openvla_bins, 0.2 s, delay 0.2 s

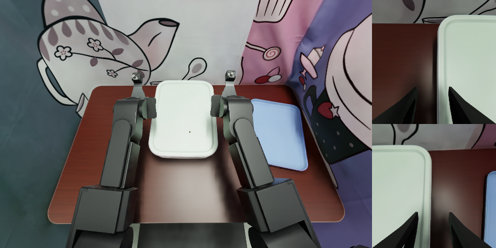R 127 -70 593, -2 -19 98, 100 3 2, 42. L -143 -64 601, 2 -17 98, 100 -1 -2, 42. Base. Camera 628, -1 -50 -86

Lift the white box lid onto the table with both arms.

121 128 128 128 126 124 108 138 129 128 127 132 130 106 128 128 128
